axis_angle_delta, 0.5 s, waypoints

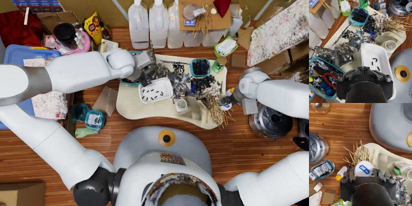R 382 -263 168, 0 0 -100, -25 97 0, 56. L 435 118 194, 13 -33 -94, -84 -53 7, 4. Camera 112 54 1128, 23 3 -97, 13 -99 0

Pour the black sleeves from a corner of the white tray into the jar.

right position: 0.0 0.0 0.0; rotation: -0.92 0.09 0.38 0.1; gripper: 1.5
left position: 2.6 -4.0 1.1; rotation: 0.37 -0.05 -0.93 21.7; gripper: 0.0
